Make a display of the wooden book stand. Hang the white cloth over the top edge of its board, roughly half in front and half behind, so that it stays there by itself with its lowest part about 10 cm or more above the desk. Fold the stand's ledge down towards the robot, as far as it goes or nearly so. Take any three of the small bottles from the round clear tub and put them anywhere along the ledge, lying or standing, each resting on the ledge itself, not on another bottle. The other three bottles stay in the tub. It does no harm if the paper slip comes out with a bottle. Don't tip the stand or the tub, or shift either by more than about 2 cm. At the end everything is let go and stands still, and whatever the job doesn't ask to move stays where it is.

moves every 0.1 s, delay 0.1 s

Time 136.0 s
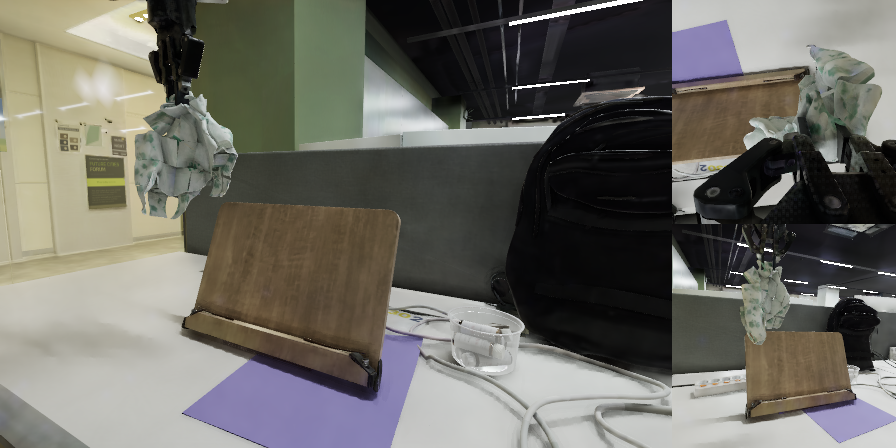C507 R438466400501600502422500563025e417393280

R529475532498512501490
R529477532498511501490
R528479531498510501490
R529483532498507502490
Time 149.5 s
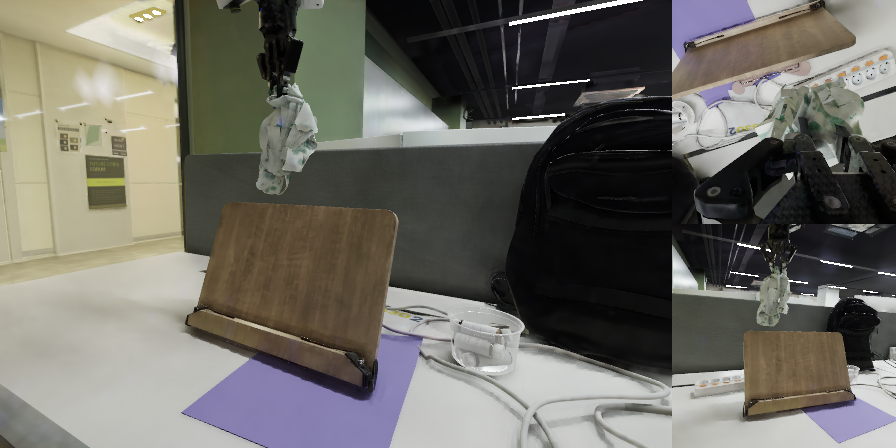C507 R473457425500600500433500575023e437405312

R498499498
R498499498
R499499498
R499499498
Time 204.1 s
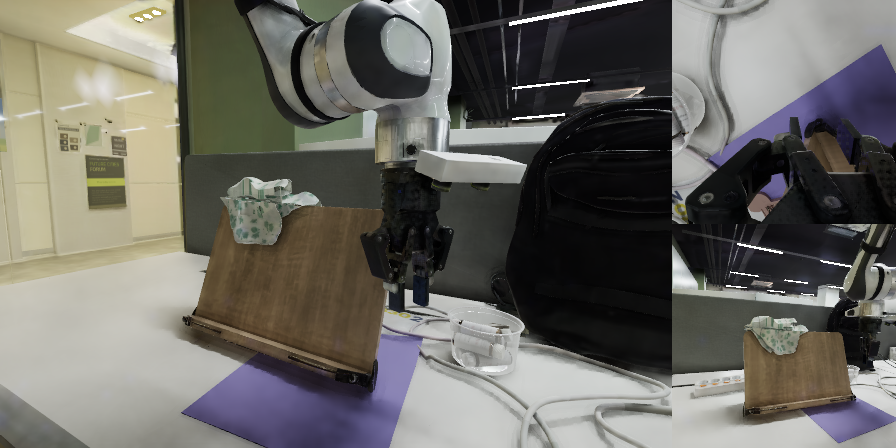C507 R530538356503600497416501445038e452404298

R532512525498493500500
R532512527498493500500
R534512529498493500500
R538511533498492500500
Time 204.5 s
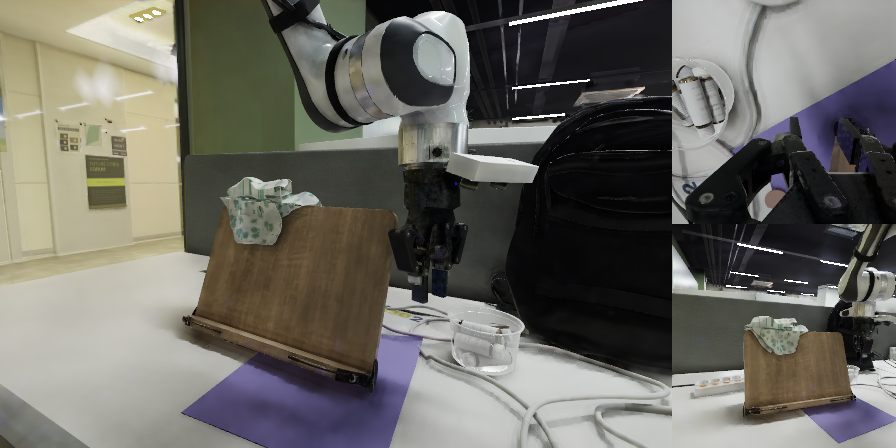C507 R538538364503600497420501440038e457409303

R531512526498494499500
R533513526498494499500
R535514528498493500500
R537512530498493500500
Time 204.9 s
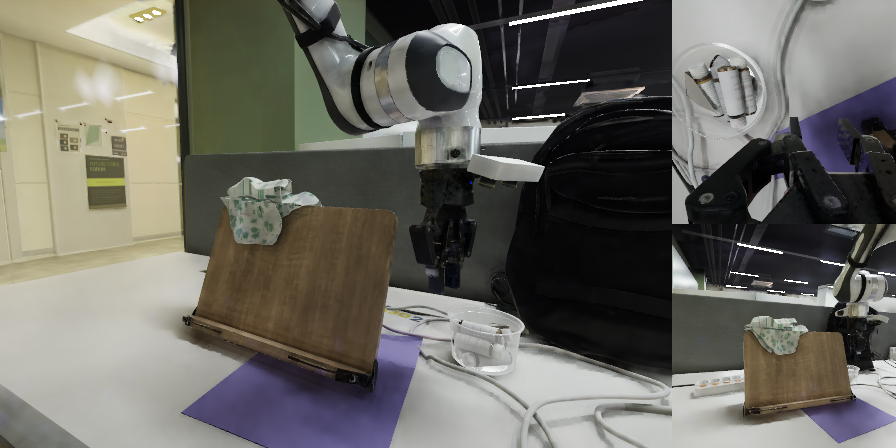C507 R546537372504600497424501435038e462415307

R532513525498494500500
R530514523498495499500
R528515519498495499500
R526514518498495499500
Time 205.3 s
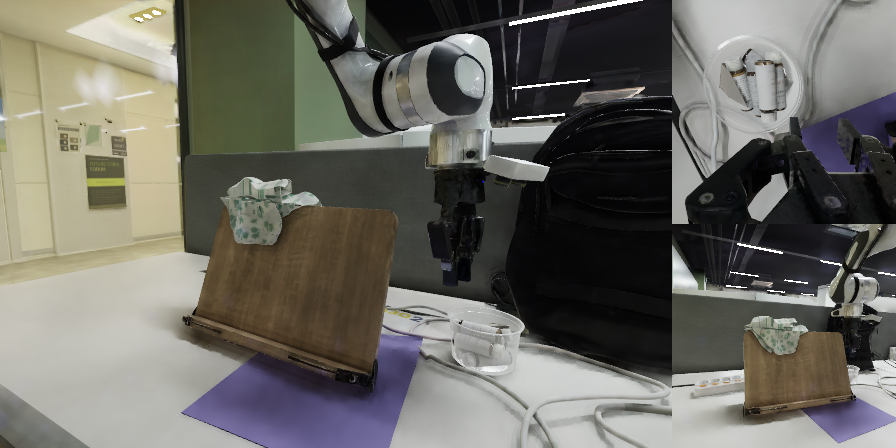C507 R553537379504600497428500431038e467421311

R523513515499496500500
R520513513499497500500
R518513510
R516514508499498500500
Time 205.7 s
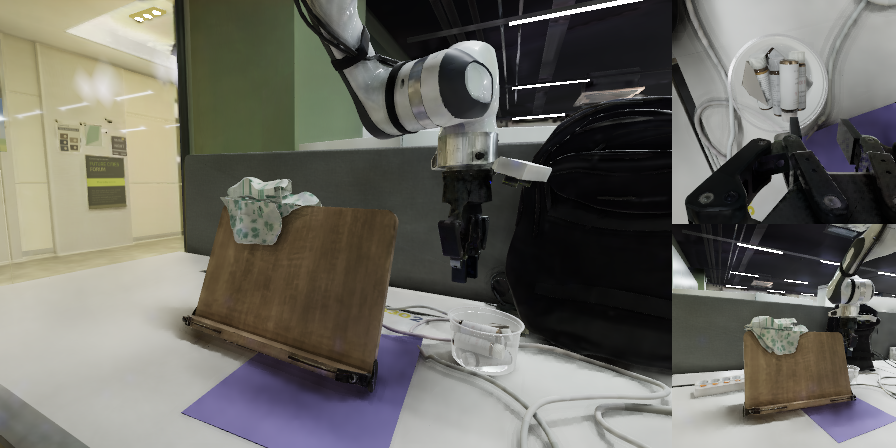C507 R557537384504600496430500429038e470426314

R515514507
R514514507499498500500
R514513507
R511513504
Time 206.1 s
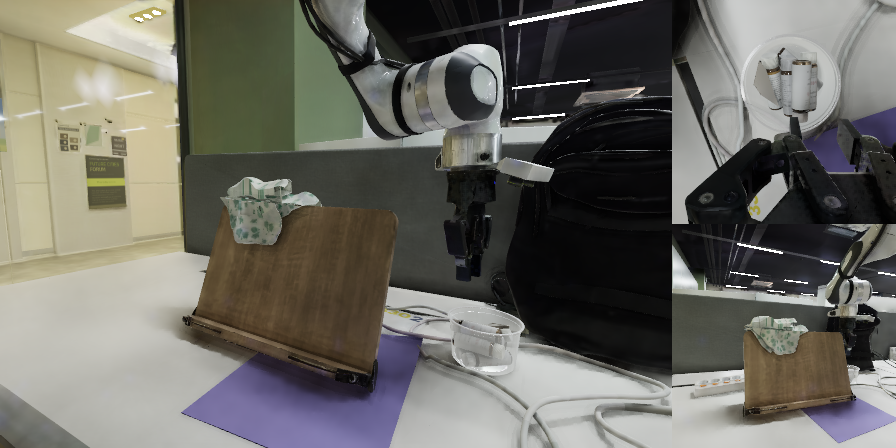C507 R560537386504600496431500427038e471428315

R509513502
R508514500
R507514499
R506513498
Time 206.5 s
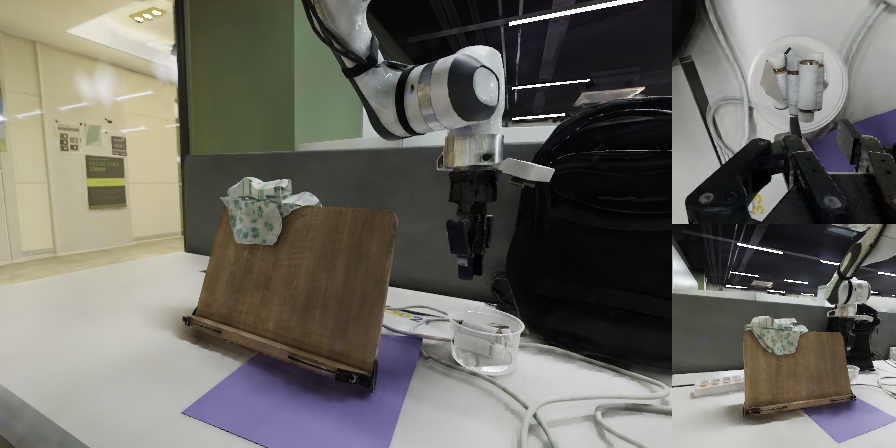C507 R560537387504600496431500427038e472430316

R506513498
R505512498
R504509499
R502504501
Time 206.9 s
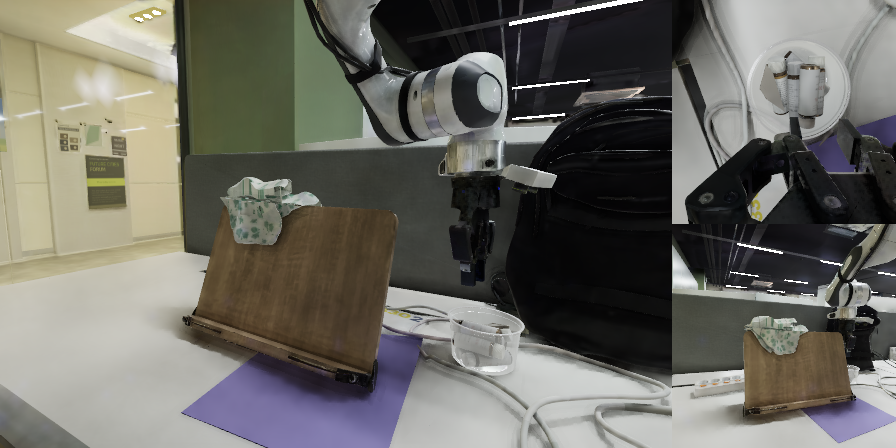C507 R562540386503600495432499427038e474432316

R501500502
R500498502
R500498501
hold
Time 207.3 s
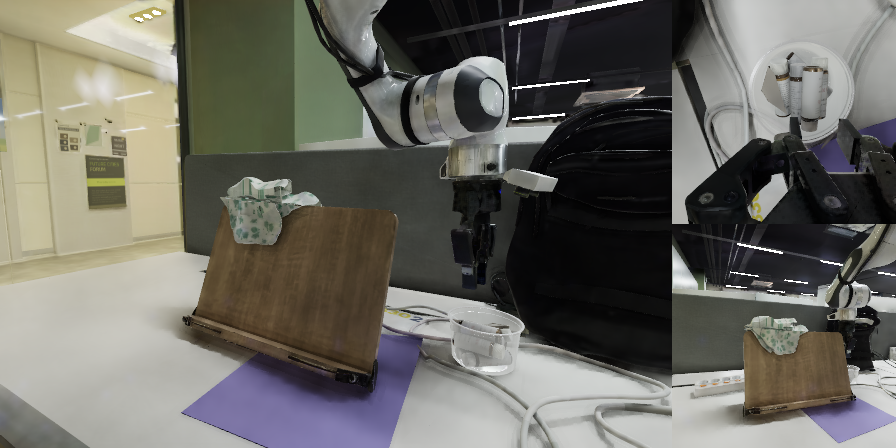C507 R562540387504600496432499426038e474433316

hold
hold
hold
hold
hold
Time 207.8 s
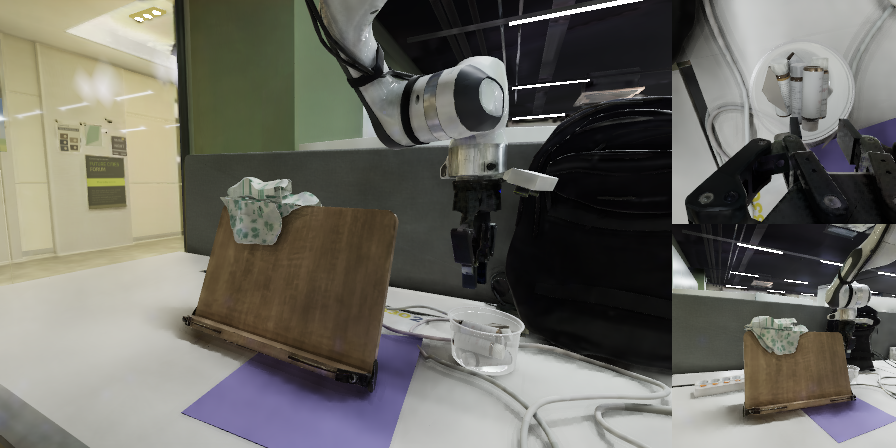C507 R562540387504600496432499427038e474433316

hold
R499510498
R499520497500499499500
R499530496
R500537495
R501538495
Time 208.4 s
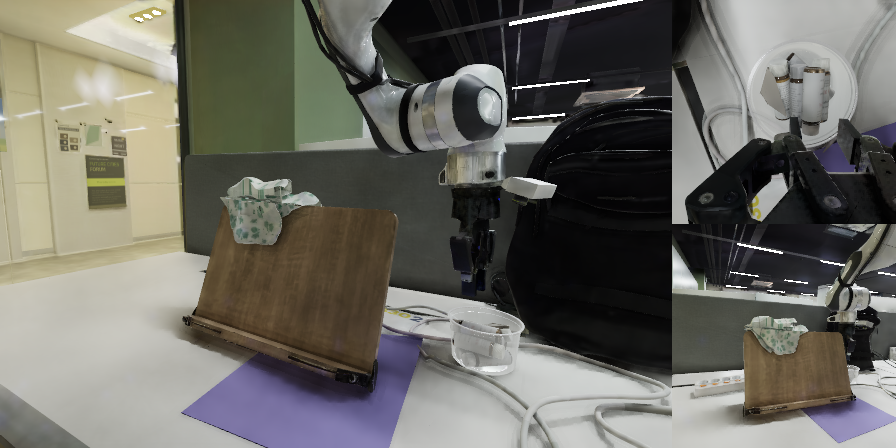C507 R562545386504600496432500427038e475434316

R502534495499499500500
R503527495
R503517496
R504508498
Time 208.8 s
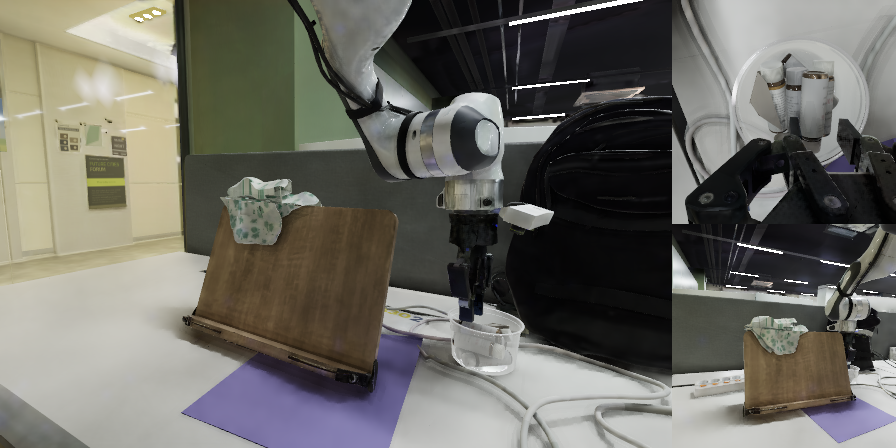C507 R561554385504600495432499426038e476438317

R504507498
R505509499
R505512498
R505514498
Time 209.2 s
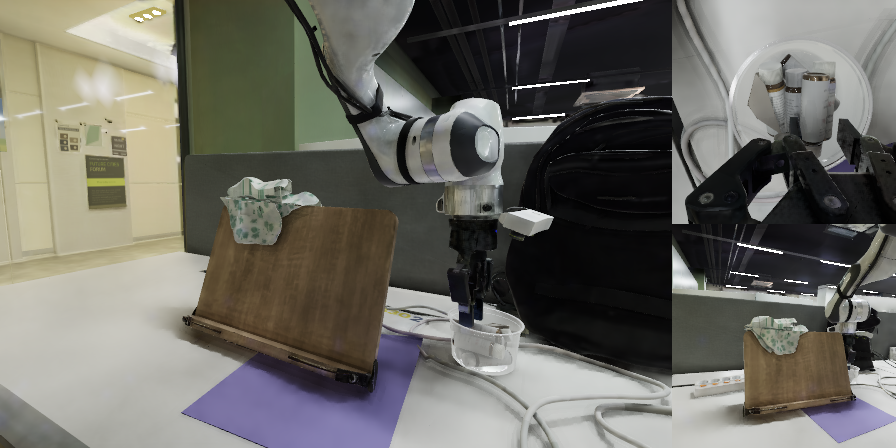C507 R561557385504600495432499426038e477439318

R505513498
R505513499
R505512499
R506511499
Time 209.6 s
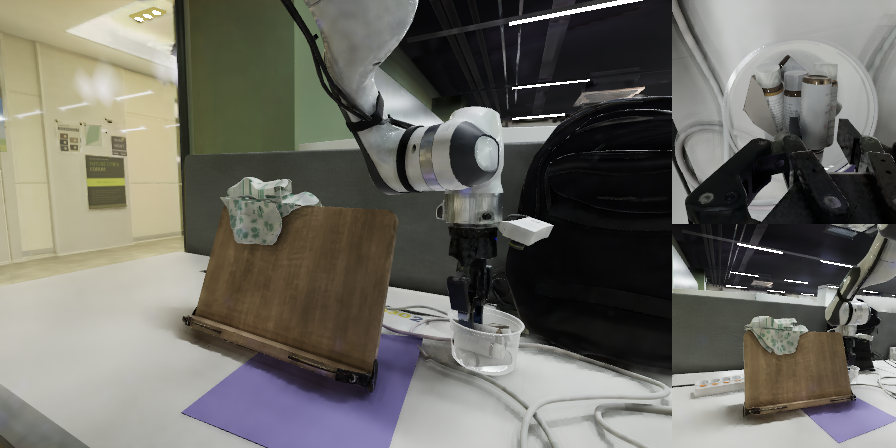C507 R561560385504600495432499426038e477440318

R506508500
R506506500
R506504500
R506503500
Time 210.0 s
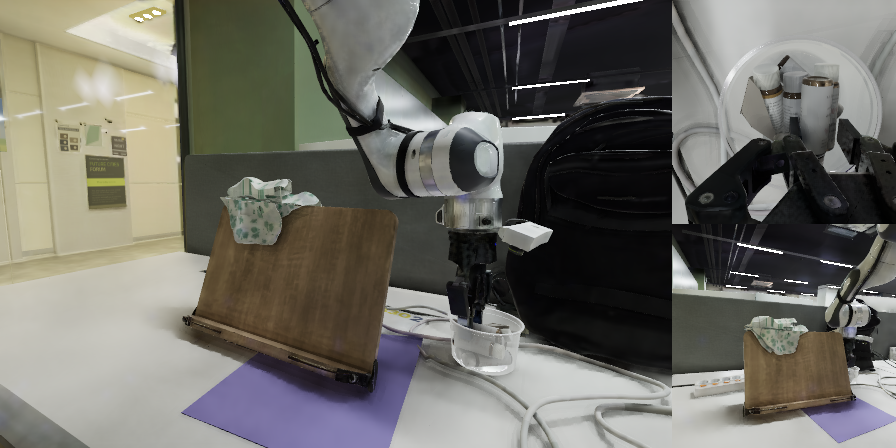C507 R561561385504600495432499426038e478441318

R506503500501499499462
R506503500501499499462
R505504500500499500466
R502504499500499500476
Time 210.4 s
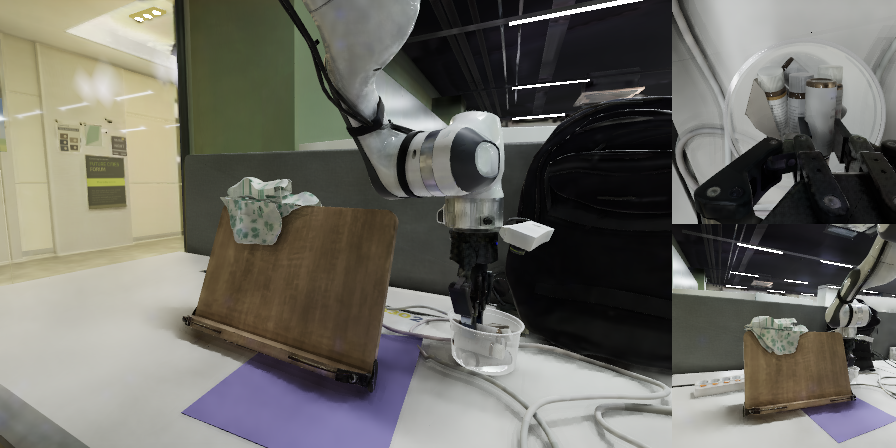C507 R562561385505600496432500426023e478441318

R501504499500499501477
R500504498499499501477
R500504498499499501477
R500504498
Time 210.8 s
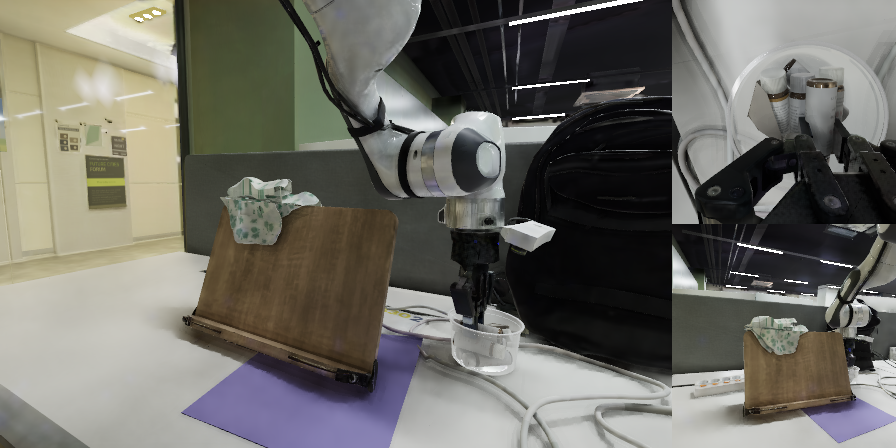C507 R563561385505600496433500426023e478441318

R500504499
R500504499
R500504499
R500504499
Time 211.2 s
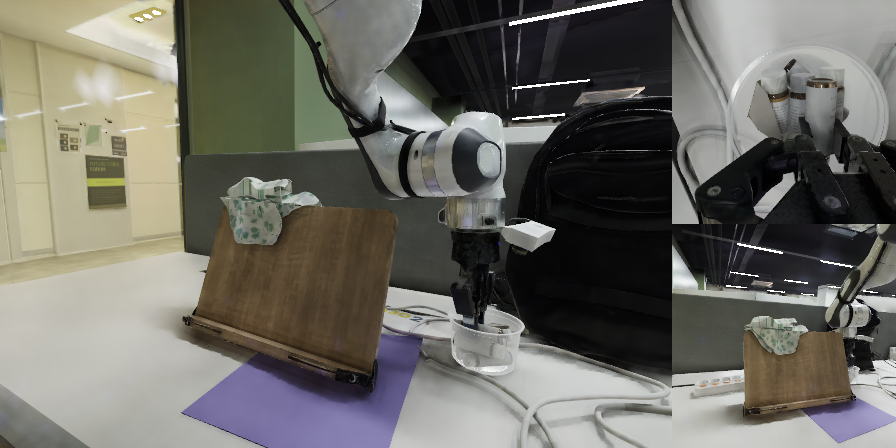C507 R563561385505600496433500426023e478442318

R499504499
R499504499
R499504499
R499504499
R499504499
R499504499
R499504499
R499504499
R499504499
R499504499
R499504499
R499504499
R499493499
R498483499
R498472500
R497462500
R494445499
R492432497
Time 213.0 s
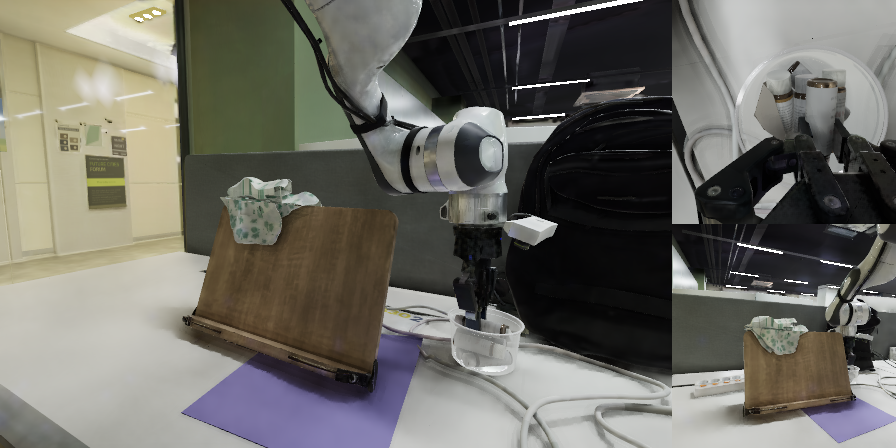C507 R564557386505600496433500426023e477440318

R480436487500499501490
R469446476501499501490
R461460469501498501490
R452474461502498501490
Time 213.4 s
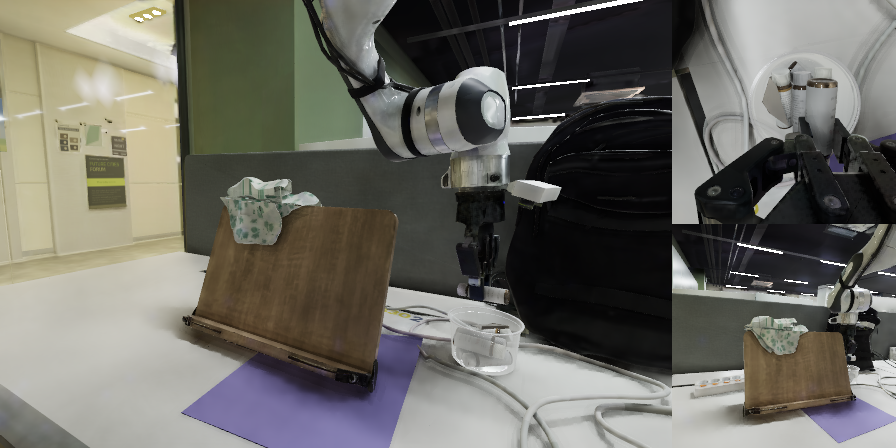C507 R563544384506600496433501426023e474432315

R449482459503498500490
R445487457503498500490
R453487466503499500490
R453486466503499500490
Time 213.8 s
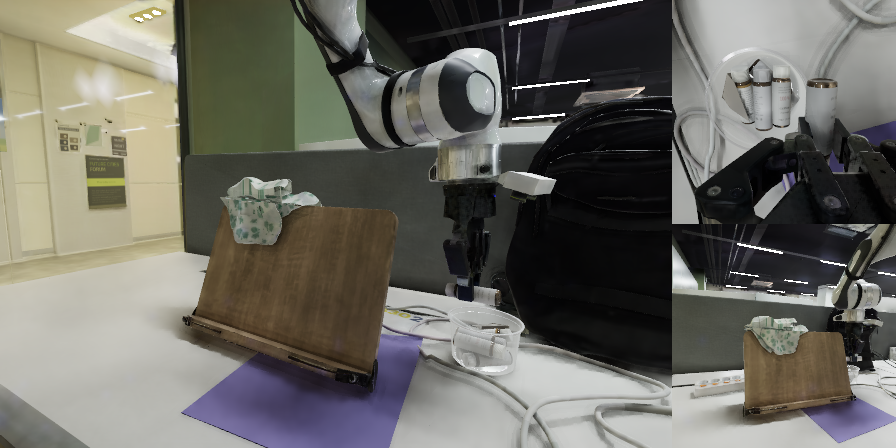C507 R554542375506600496434501425023e469421310

R452485466504498500490
R449486462505498500490
R457486469504499500490
R455485468504499500490
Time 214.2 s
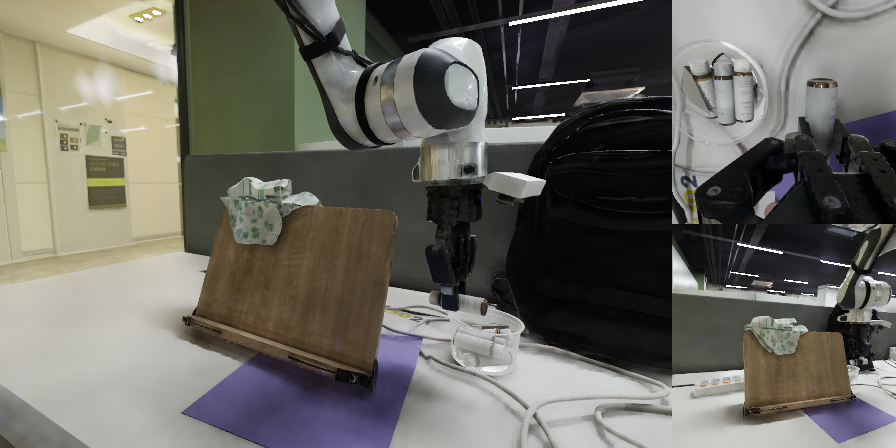C507 R546543366507600498436502423023e464414305

R453485468505499499490
R449486465505499499490
R456486471505499500490
R452486476506498499490
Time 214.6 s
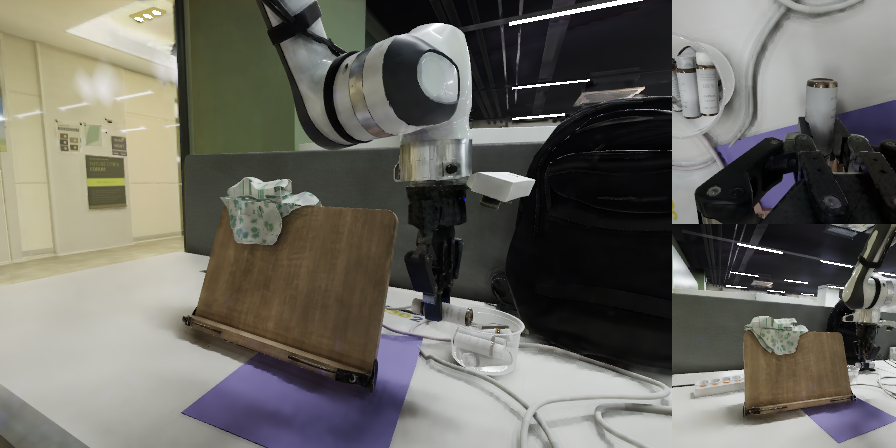C507 R537543358507600499437504423023e458408300

R448487481507498498490
R442489482507497498490
R438490492508496497490
R439490502510495497490
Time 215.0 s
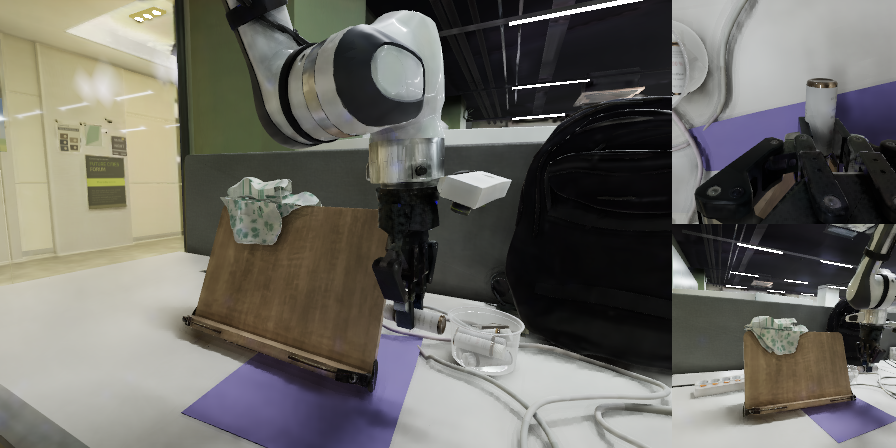C507 R526543354508600504439508421023e452403296

R441491510511494496490
R455490506508495497490
R459495508508495496490
R462499512508495496490
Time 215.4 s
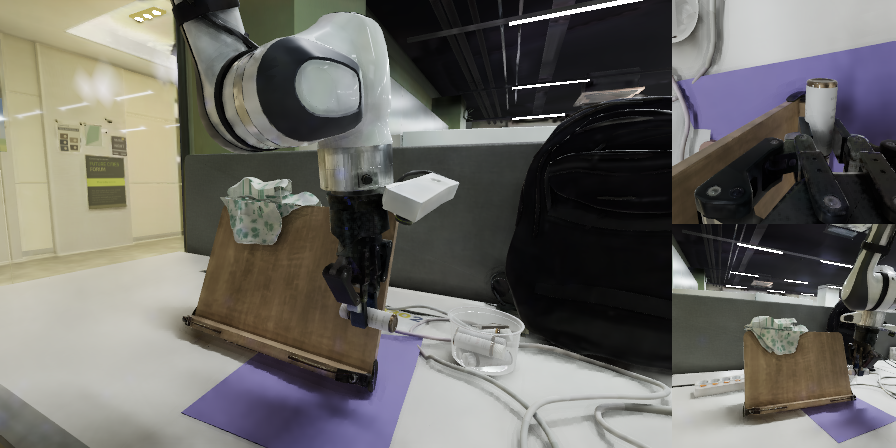C507 R512545359510599514445517418023e447400295

R459504517509495495490
R468514515507496497490
R479521510504498498490
R491524505
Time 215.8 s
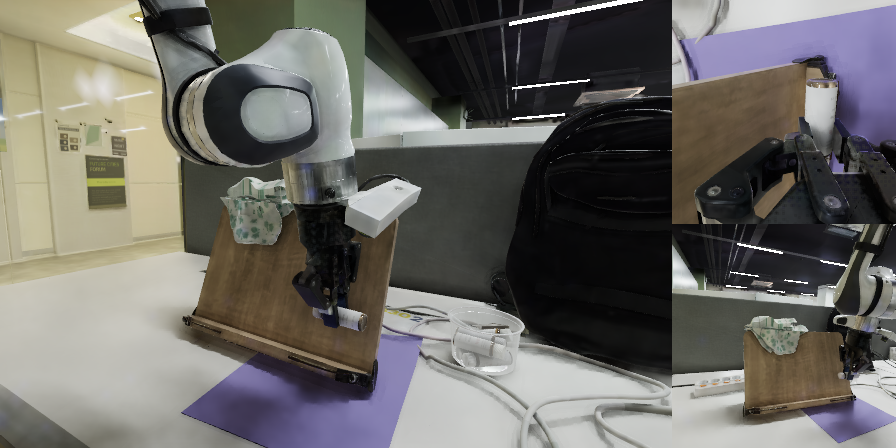C507 R503548365512597521450524417023e446401296

R497523503
R500519504
R501512505
R502508505
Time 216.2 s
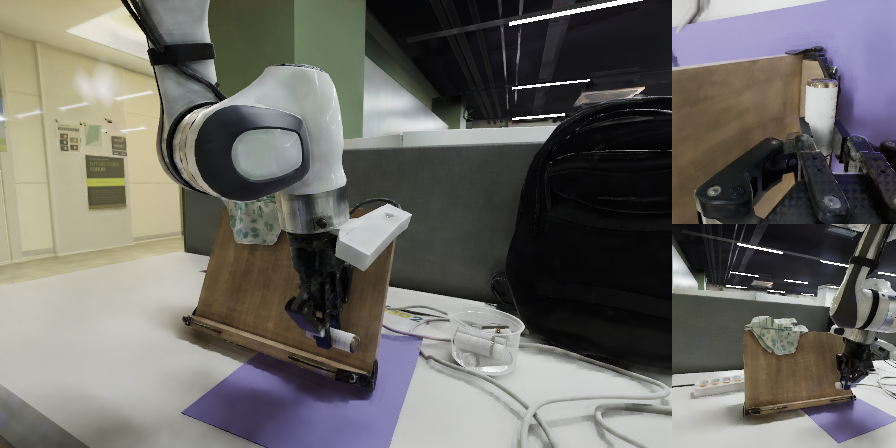C507 R502557366512597521450524417023e452405301

R502505504
R502503503
R502503503
R501503503
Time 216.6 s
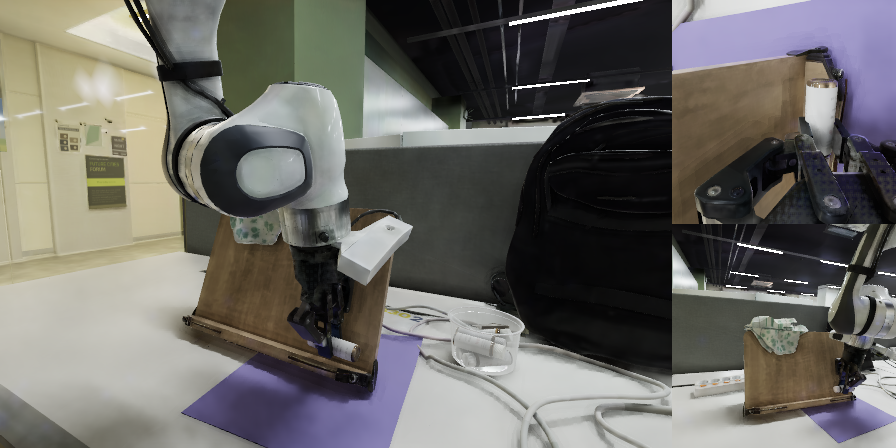C507 R503560367511597521449524417023e455407304

R501504503
R500501502
R500498501
R500496501
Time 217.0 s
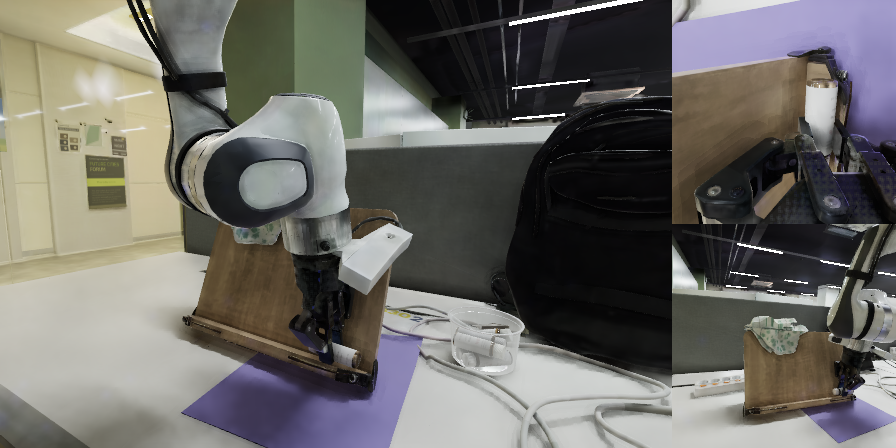C507 R503562367511597521449524417023e456409305

R500494500
R499494500
R499494499
R499494499
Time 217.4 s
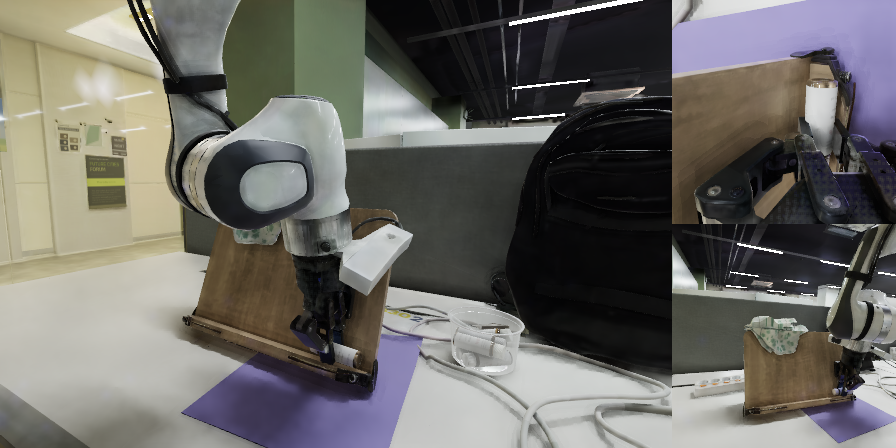C507 R503562368512597522450525417023e456409305

R499495498
R499495498
R499495498
R498495498
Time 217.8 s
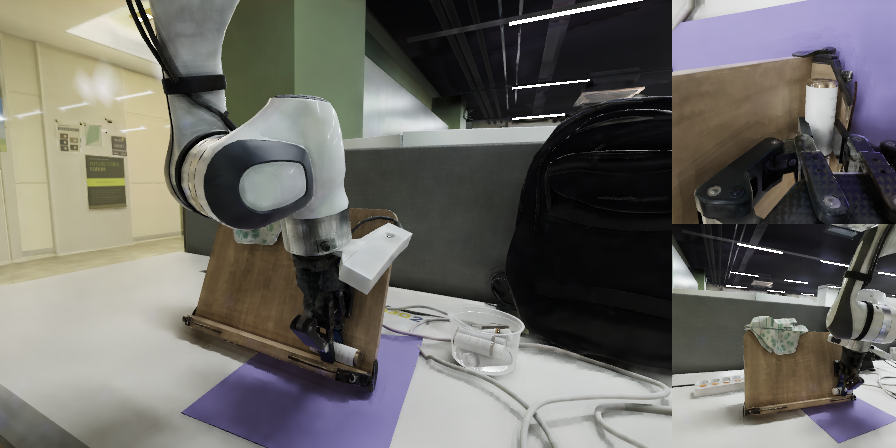C507 R503562368513597522450525417022e456409306

R498497497
R497499497
R498500497
R498501499
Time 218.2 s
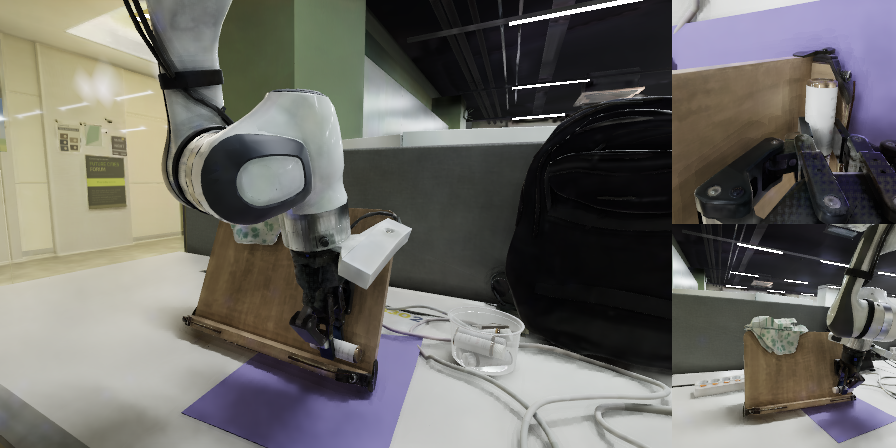C507 R503560367513597522450526417022e455408305

hold
hold
hold
hold
R500501501500501500514
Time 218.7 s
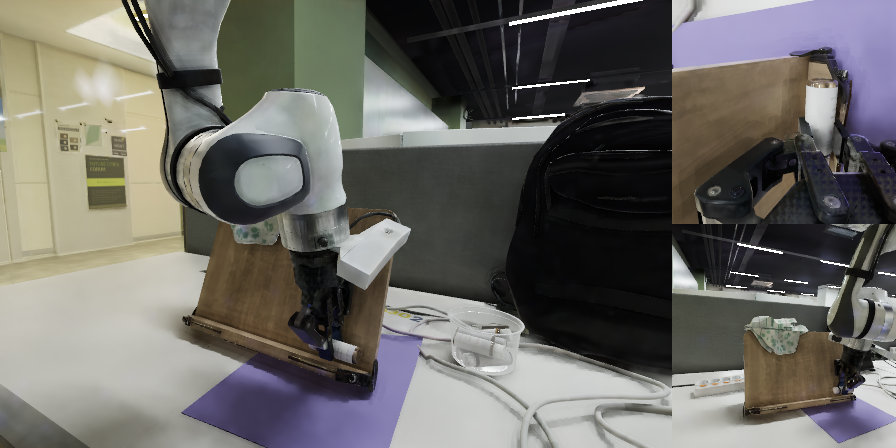C507 R503560367513597522450525417022e455408305

R500501501500501500508
R500501501500501500508
hold
hold
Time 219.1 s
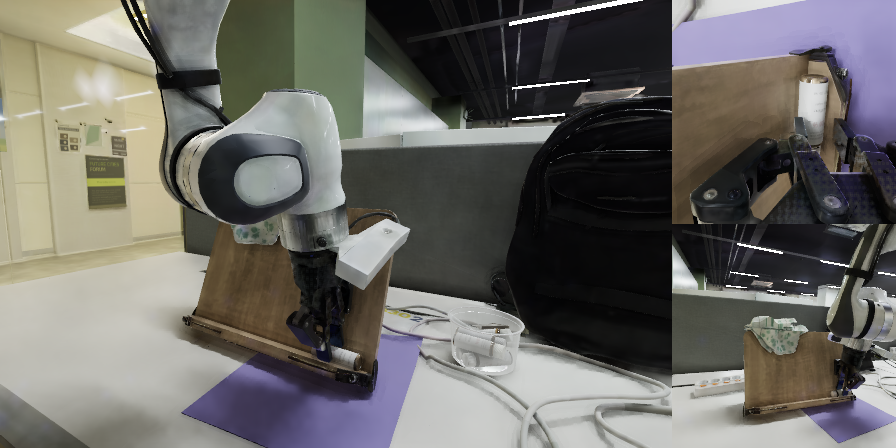C507 R502561367513597522450525417030e454408305

hold
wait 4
R498480496
R495458491
R501445480500501503500
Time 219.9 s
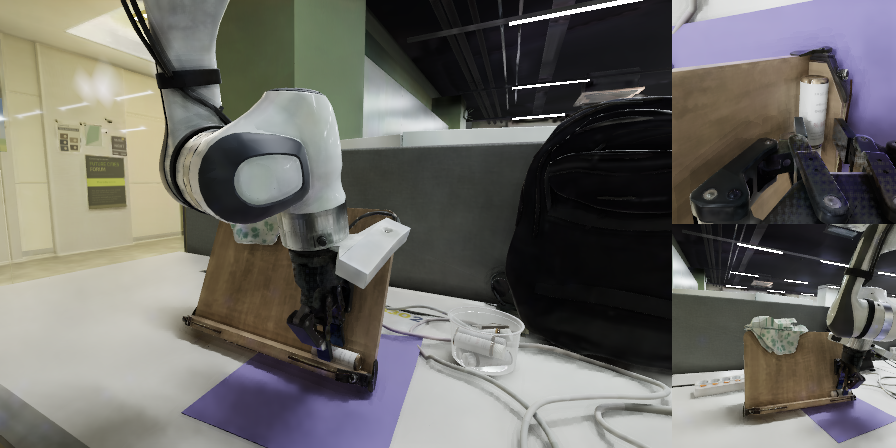C507 R503559368514597522449526418030e453407304

R506438468499501506500
R519453460497501509470
R528472457496501510470
R531490461497501511473
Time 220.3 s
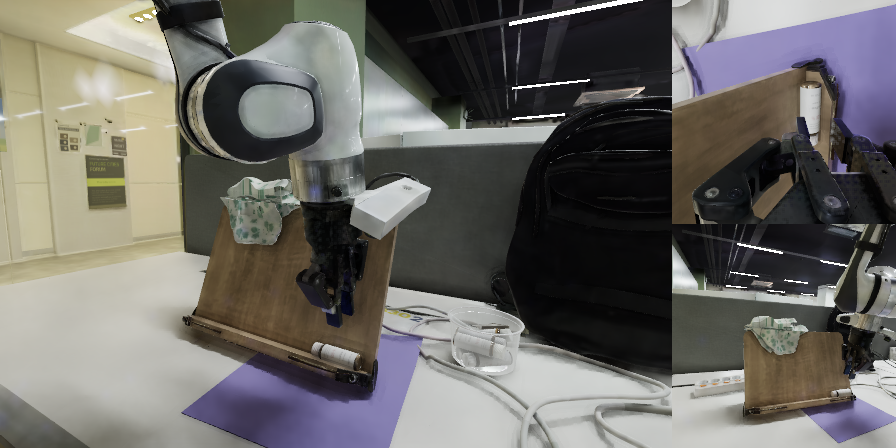C507 R507545361510597521445523420022e446400294

R536502475497501513483
R541507485498501514493
R545509493498501514500
R547511506499500512500
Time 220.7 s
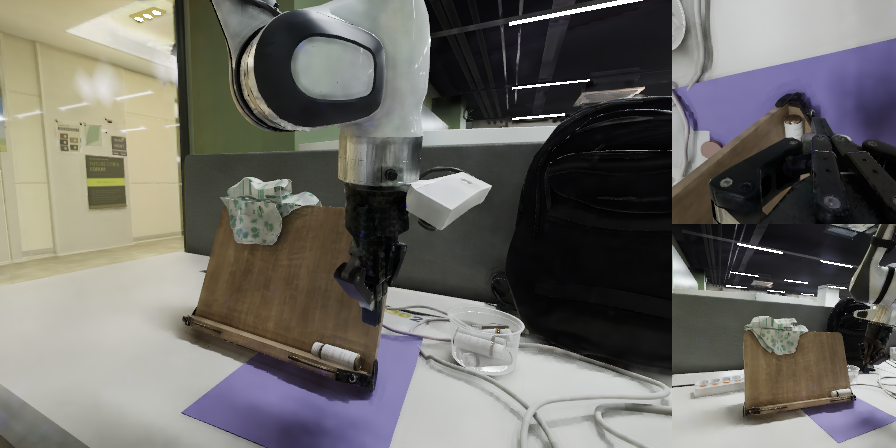C507 R517542352500598518439514422000e448400290

R548512516499499509500
R546512523499498507500
R544512529499498506500
R543512532498499506500
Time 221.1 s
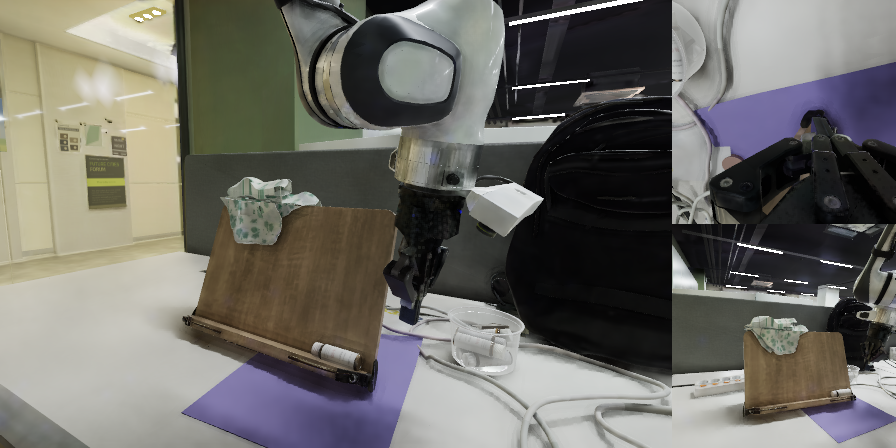C507 R529543356493598518436510423000e458405292

R542511533498499505500
R542511534498500505500
R542511534497500505500
R542512532497500505500
